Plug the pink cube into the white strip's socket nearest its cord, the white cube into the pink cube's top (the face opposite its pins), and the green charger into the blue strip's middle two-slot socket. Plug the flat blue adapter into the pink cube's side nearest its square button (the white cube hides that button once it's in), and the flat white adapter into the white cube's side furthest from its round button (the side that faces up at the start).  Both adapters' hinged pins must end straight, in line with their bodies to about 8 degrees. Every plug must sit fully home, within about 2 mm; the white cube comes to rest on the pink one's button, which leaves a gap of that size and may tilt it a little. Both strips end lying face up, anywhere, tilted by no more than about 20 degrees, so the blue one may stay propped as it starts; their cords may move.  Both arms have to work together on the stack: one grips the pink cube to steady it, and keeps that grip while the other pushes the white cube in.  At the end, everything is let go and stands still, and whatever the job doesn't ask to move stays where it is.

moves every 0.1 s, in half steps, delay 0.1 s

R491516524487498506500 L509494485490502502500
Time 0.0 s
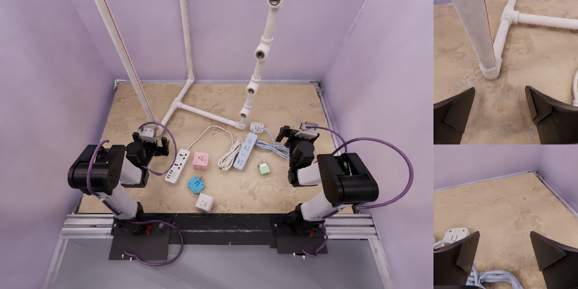C561 R581691371520510597597510479088 L431705369517526595598501482088

R482534547474496510500 L518486470481504506500
R481530552474496511500 L519482470483504505500
R476536563469496514500 L525478463479506507495
R468550560460494518500 L527500453466506508495
R469544549465492515500 L520512461466504508500
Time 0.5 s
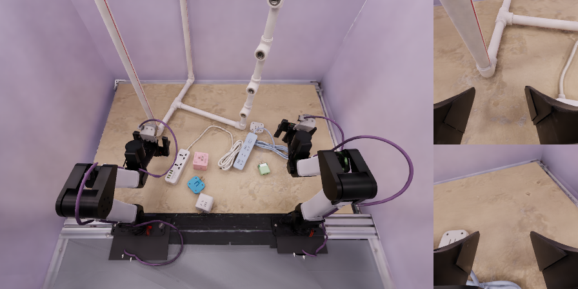C561 R580695378520523595597511477088 L434701365519533593598501480085

R466542548462492517500 L525496458465506511500
R463546540458492519500 L527494453462506513500
R460546544452494521500 L537494435454508514500
R456542544449494523500 L540490428452508515500
R457540526444496522500 L535500421446506517494
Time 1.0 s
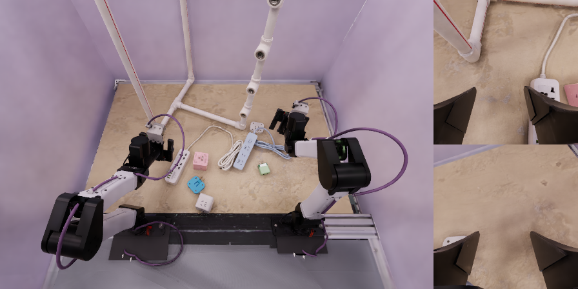C561 R576702389515545588596515476088 L440699356522551583596503473084

R456540515442498523500 L532512414442506517494
R458536503441500524495 L528516411442504517495
R458534494441502524495 L528514411444504516500
R460528485440504522500 L529514413446502515500
R462520478440504522500 L530516415446502515500
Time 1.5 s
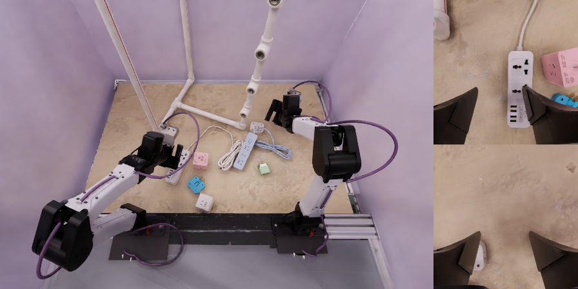C561 R570707396508573568593519469084 L450700341521578559593502464078

R461510467440506522500 L518512437462500513500
R464502459440508522500 L505504461475496509500
R465492446439510520500 L496494482489494505500
R465486437439510520500 L498488496496494502500
R462484434438510519500 L502484504
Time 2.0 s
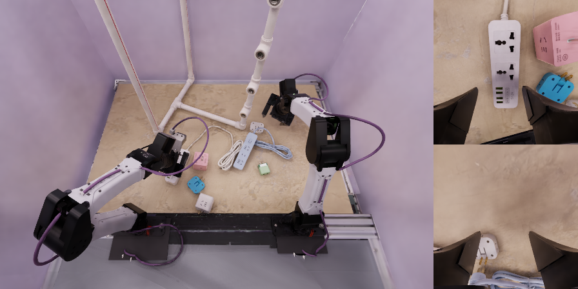C561 R566706395503589546589518459084 L451703332517588545593501463078

R459484433438512519500 L505484507
R453496442446510515500 L506486508
R451506448451508513500 L504492505
R458510455463504510500
R463508466473502508500
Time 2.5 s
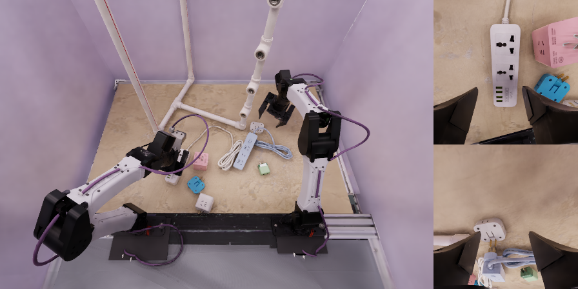C561 R560705391497598521585513450084 L452701333517588545593501465078

R472504477483502505500
R475500487486502504500
R474500496491502504500
R472500497491500504500
R473502494491500504500
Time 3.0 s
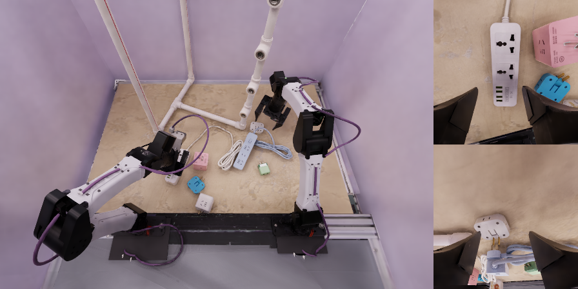C561 R556707389496599513585510448084 L452702333516588545594501465078

R476500495491500504500
R482498493493500503500
R485494491495500502500
R489492490495500502500
R489492490495500502500
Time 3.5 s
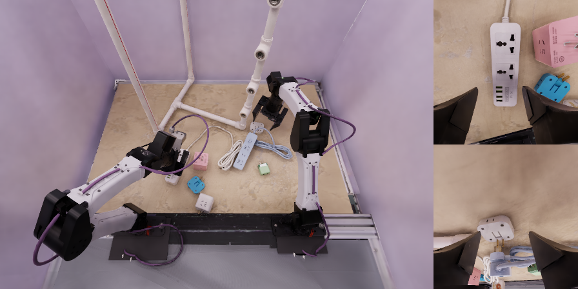C561 R554709390496599511585509448084 L452702333516588545594501465078

R489492490
R490492491
R490492493
R493496494
R498500495
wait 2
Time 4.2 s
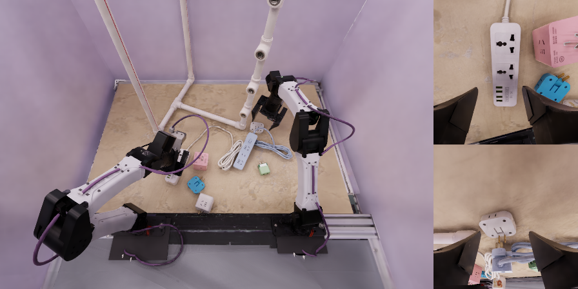C561 R553707389495599509585509448084 L452702333516588545594501465078

hold
hold
R495500502499500503500 L510516507
R488500503495500504500 L517530514504502498500
R482500504493498505500 L520542520
R478500501492498506500 L518548521
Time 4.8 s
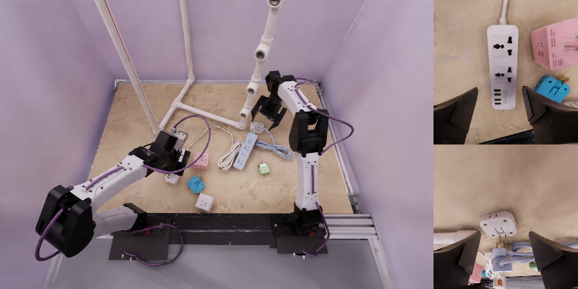C561 R552708390494599508584510447084 L454703334517588545593501463078

R480504494492498506500 L510550517
R483506490493498505500 L504548514
R488508492495500504500 L502538510
R492512497 L498526505
R495516498 L496518500
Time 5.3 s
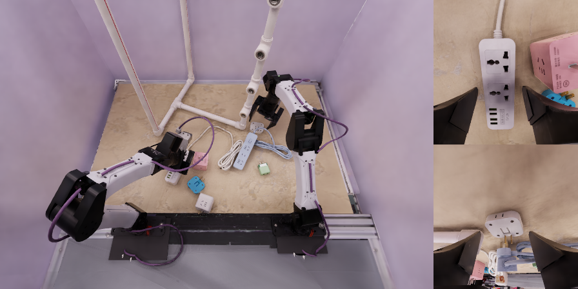C561 R549709390491599505585511448084 L456710338518587546593501463078

R495520498 L491516495
R497524497 L489516490
R497528497 L488518488
R496532495 L487518486
R497528497 L489514490
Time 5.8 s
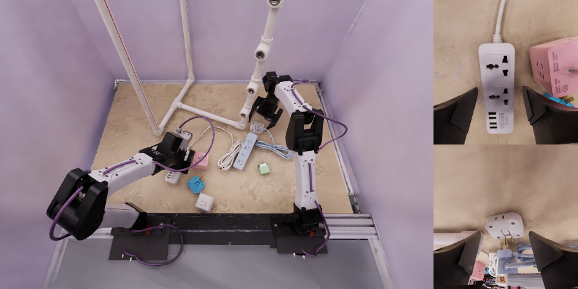C561 R549711390490599504584511447084 L457711338518587546593501463078

R497522497 L493506494
R497516499 L498500501
R497514499
R498512496
R498512496
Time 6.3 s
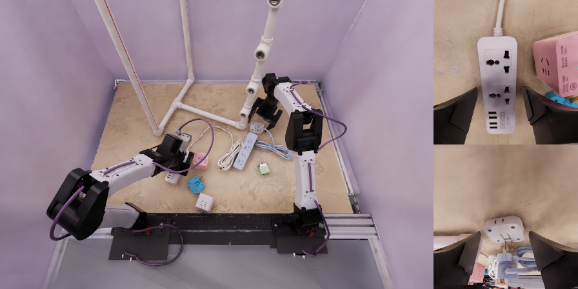C561 R549712390490599504584511447084 L456712338517587546593501463078

R498510496
R497506499
hold
hold
hold
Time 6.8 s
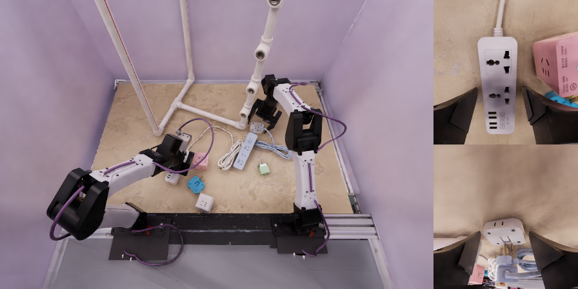C561 R548714389490599504584510448084 L456712338517587546593501463078

hold
hold
R502498499499500498460 L500500500501500502460
R502498499500500500460 L500500500501500502460
R502498499500500500460 L498500501500500500460
R502498499500500500460 L500500500500500500460
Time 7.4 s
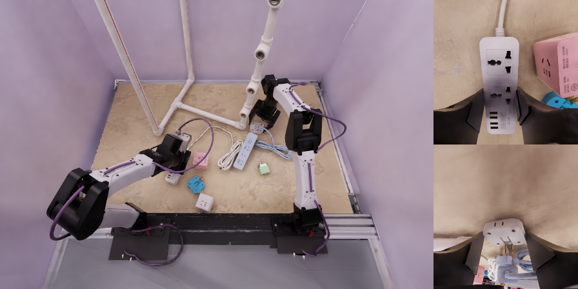C561 R548714389490599504584510448071 L456712338517587546593501464049

R502498499500500500460 L500500500500500500460
R502498499499500498460 L502500499500500500460
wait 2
L487492495500484500490
L474484492500468500490
R508492503 L464484488500456500490
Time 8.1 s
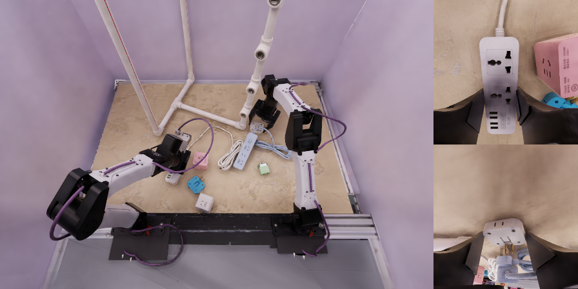C561 R548714389490599504584510448071 L455712337515587547595501468049

R518484505500504500490 L457484486500448500490
R535478509500508500490 L453492483501444502490
R551474512500512500490 L451496484499442503490
R566472515502516499490 L451498484499440503490
R576472512502518499490 L450498487501440502490
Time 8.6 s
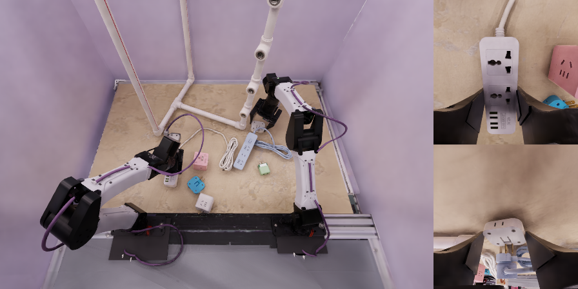C561 R551712390490599504583510446071 L450710335503587549600500493049

R574464509504516500490 L449504488502440504490
R567450508509516500490 L446512487502440504490
R558430507518514501490 L457510491502454505490
R548416505522512501490 L467504495502468505490
R541406504526508499490 L478500499501482506490
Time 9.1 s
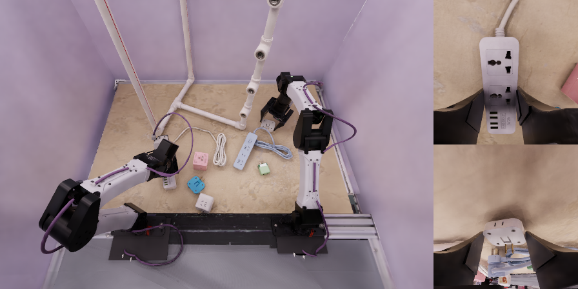C561 R562710390491600503578509438071 L444712333489587548597500522049

R528412514526506499490 L481500497501488506490
R524426515524506500490 L484500498500492504490
R525442511520504500490 L484500498500492504490
R525448507518506501490 L486500498498494505490
R526446508520506500490 L488500497498496505490
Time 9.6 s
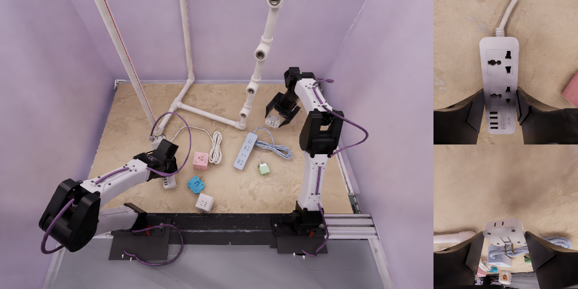C561 R566702390491599511576514436071 L443712333487587548596500528049

R524440509520504500490 L490500498
R521438513522504501490 L496498500
R521440513522504499490 L496498500
R522444510520504500490
R517450510518504501490
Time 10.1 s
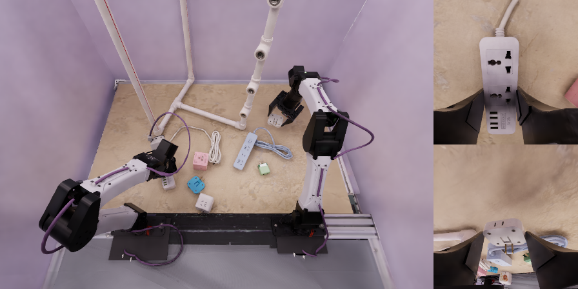C561 R568698389491599515575516435071 L442712332485587547596501529049

R516456511516502502490
R513460510513502501490
R512462508513502501490
R510462509513502501490
R510462509513502501490
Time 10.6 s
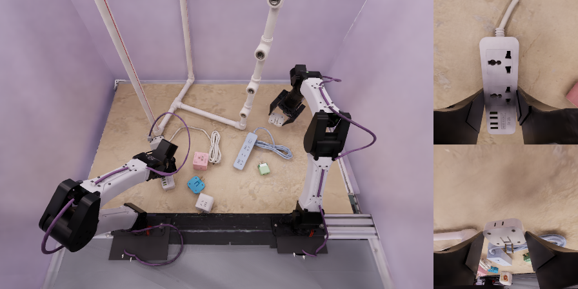C561 R569697390491598516574517435071 L441712332484587547595502530049

R510464509513502501490 L503498503
R508472508512502501490 L505498502
R502488505 L505498502
R499504503 L506500504
R496512500 L506500504
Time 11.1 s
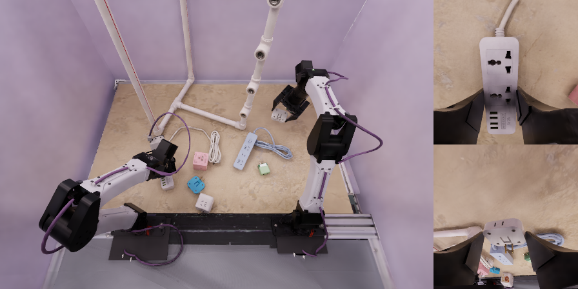C561 R571691391492597524573522435071 L440712332483587547596503529049

R497512499 L506500504
R497510499 L506500504
R497508499 L506500504
R498508501 L506500504
R498508501 L505500502
R497508499 L505500502
R498508501 L505500502
R498508501 L505500502
R498508501 L505500502
R500508500 L505500502
R500506500 L505500502
R500504500 L505500502
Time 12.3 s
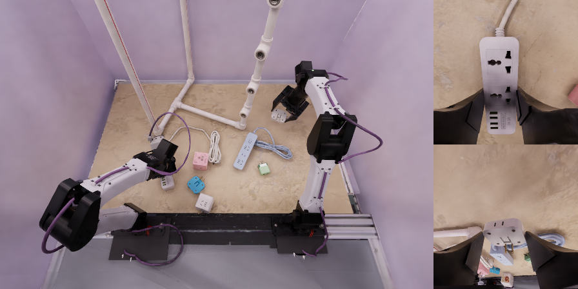C561 R570692391491597523573522435071 L441712332483587547596503529049

hold
hold
hold
hold
L500500500502500499524
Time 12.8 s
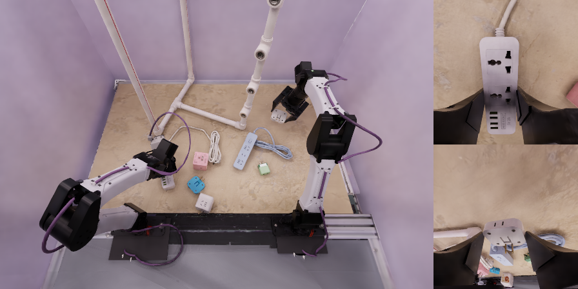C561 R570692391491597523573522435071 L441712333484587547596502529049

L500500500502500499524
L500500500500500500523
hold
L496500495
L496500495
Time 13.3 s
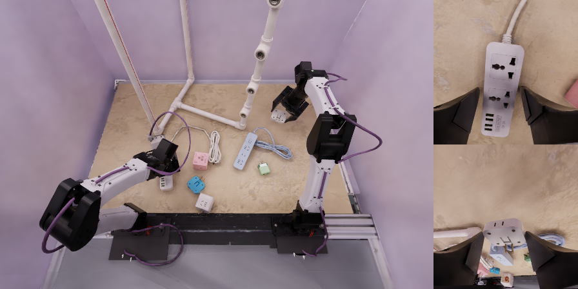C561 R570692391491597523573522435071 L441712333484586548596501529072

L496500495
L502474484500502500500
L508446473
L520416476504516498500
L531398486507526497500
L532404494507536497500
L532418493504546498500
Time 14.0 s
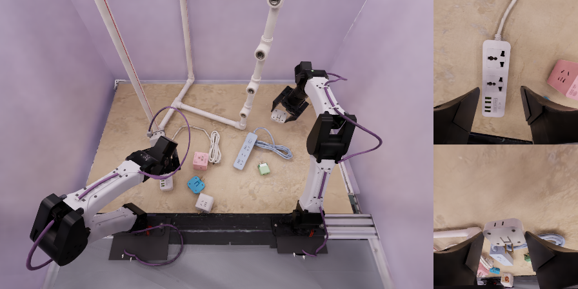C561 R570692391491597523573522435071 L445699333491584554597496522072

L532434494504552498505
L533442496507558497505
L533452501510560493505
L532458503512560493500
L531462510515560489500
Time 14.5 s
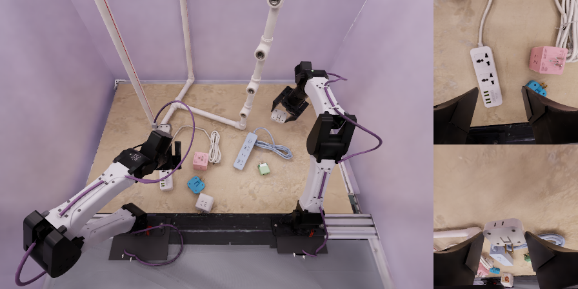C561 R570692391491597523573522435071 L450687332509581557600493494077

L533464516518560487500
L534468518521560484500
L534474518523562483500
L532484514522564481500
L533496510521564482500
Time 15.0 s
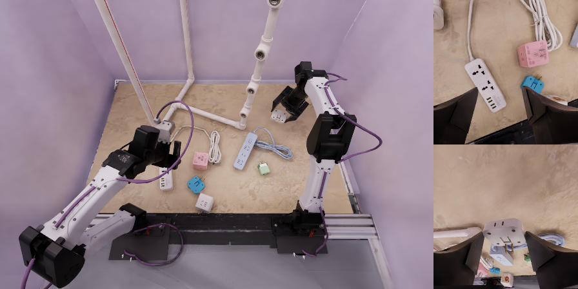C561 R570692391491597523573522435071 L453682335531575558593488465077

L533504505521566482500
L535502504522566481500
L536504506524568481500
L537506505522568480500
L538512503522568480500
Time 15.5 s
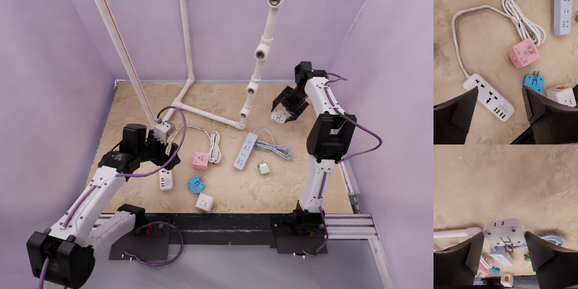C561 R570692391491597523573522435071 L455683338556565551575485436077

L539512500522568480500
L541514499523568479500
L541516499523568479500
L543520498523568479505
L543518498523566479505
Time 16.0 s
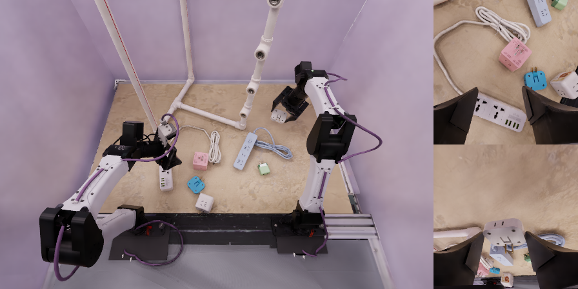C561 R570692391491597523573522435071 L458687339574558535551485416078

L547518501525566478500
L548516505527564477500
L549514507527562477500
L547514503523556479500
L542510497520548480500
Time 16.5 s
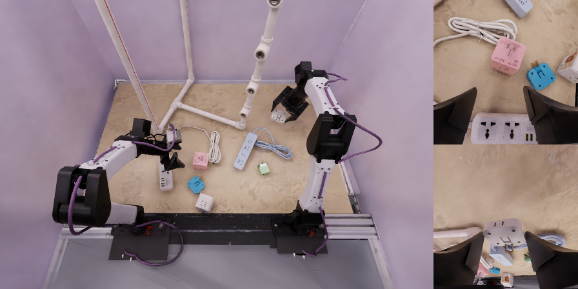C561 R570692391491597523573522435071 L463696341585551513520490403082

L537500490514536483500
L533496485510530483500
L531496486506528484500
L530498489503526483500
L529502487500526485500
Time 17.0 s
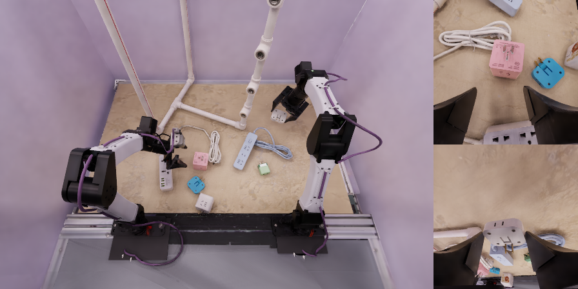C561 R570692391491597523573522435071 L466699343587549501502499400082

L529500483500524485500
L529498483500522485500
L527496482498520486500
L523492483495516485500
L521488482495512485500
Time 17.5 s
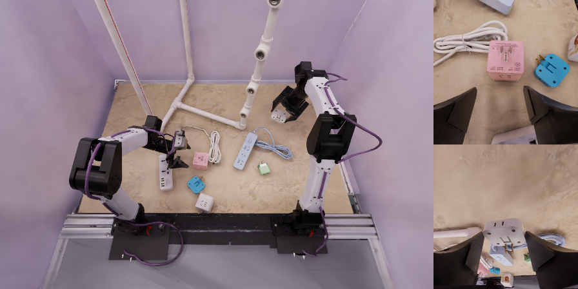C561 R570692391491597523573522435071 L469702343587548494492501400082

L518484481494508485500
L518484481494506485500
L518484481492506486500
L518484481492506486500
L516486482493504488500
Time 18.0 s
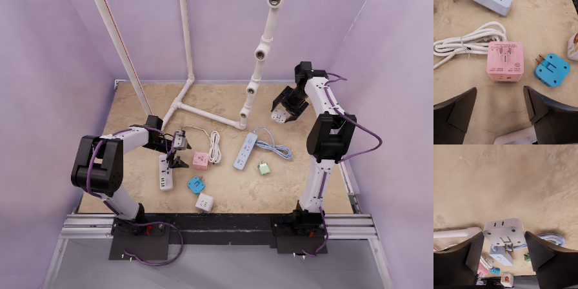C561 R570692391491597523573522435071 L469702343588547492490502401082

L512490488496504491500
L507492495498502495500
L504498498
L500500500
hold
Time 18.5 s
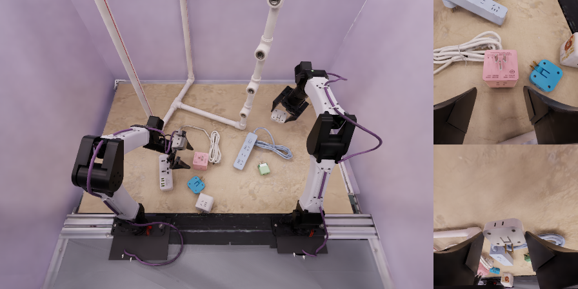C561 R570692391491597523573522435071 L471700341590542489488500401082

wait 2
L507508501
L517516499
L525522498
L526530495496498502500
L523534492494496501500
L519534494495494502500
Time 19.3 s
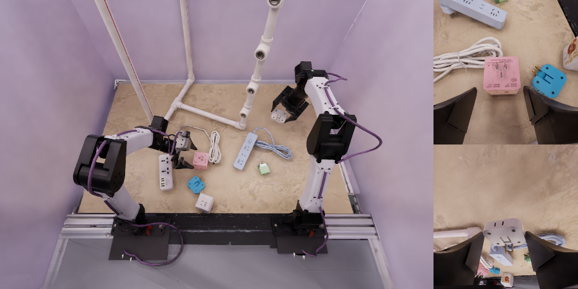C561 R570692391491597523573522435071 L475701341590541487485502401082

L515530495495494502500
L509522496496494502500
L508522499497494503500
L507522495497494503500
L510524493497496503500
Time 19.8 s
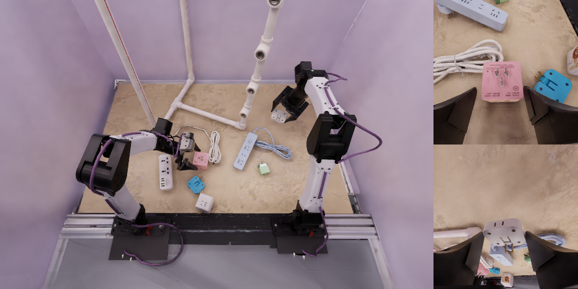C561 R570692391491597523573522435071 L479704341591540488486501401082

L510526493495496504500
L505524496496494506500
L500522496496494506500
L493520494498494505500
L492518497498494505500
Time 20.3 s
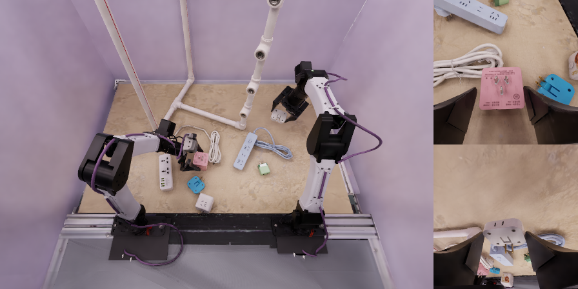C561 R570692391491597523573522435071 L482705340591539487486501401082

L491518495499494507500
L491518495499494507500
L492516497499496507500
L495508502
L498502505
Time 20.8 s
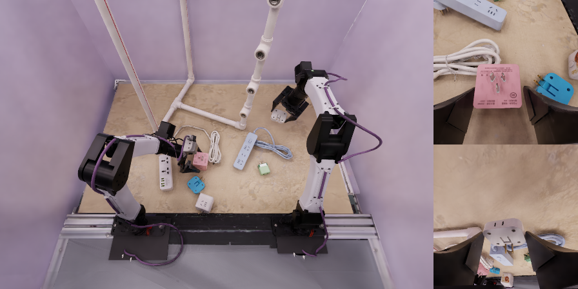C561 R570692391491597523573522435071 L481707339590541488487499401082

L497500503
hold
hold
hold
hold
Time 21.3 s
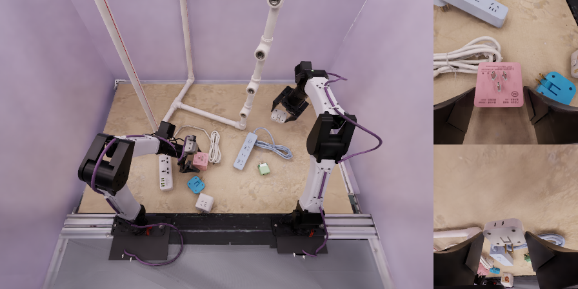C561 R570692391491597523573522435071 L480707340590542489488499401082

L500496500501500497460
L500496500501500497460
L500498500499500498460
L500498500499500498460
L500498500499500498460
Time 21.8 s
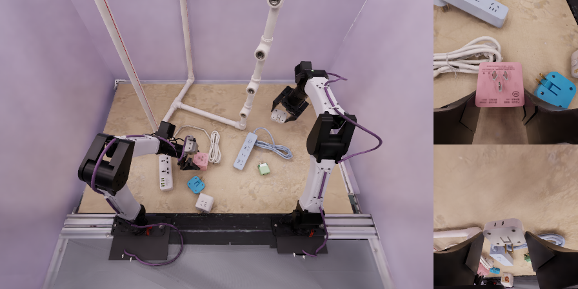C561 R570692391491597523573522435071 L480707340590542489488499401059

L500496500499500498460
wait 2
L502476499501500502490
L502454499
L499442498503500516490
L500436504507500530490
L500446509508500542490
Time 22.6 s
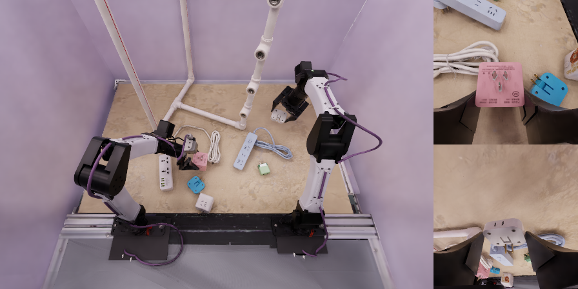C561 R570692391491597523573522435071 L480702339588546489488499401059

L496460502506498552490
L488478497502496558490
L482486495502494563490
L479488498502492563490
L478490501504492564490
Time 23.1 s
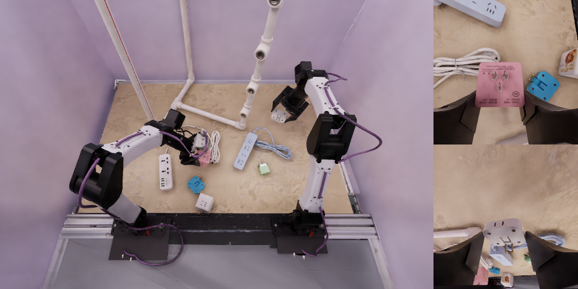C561 R570692391491597523573522435071 L482696339573567489486500401059

L477494502506490563490
L475500502506490563490
L474510505505490566490
L472516506503490566490
L471518508505490566490
